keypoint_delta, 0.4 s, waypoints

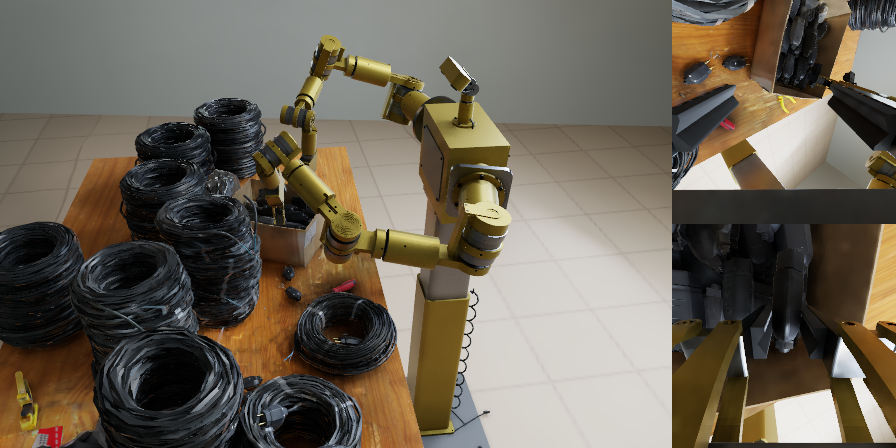R -113 1173 1857, -7 98 20, 32 -17 93, 26. L -163 986 1539, 5 76 65, -2 -65 76, 89. Camera 1326, 0 56 83, 100 0 0

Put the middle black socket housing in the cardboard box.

R501505500508495525491504476 L500500500500497504500503497
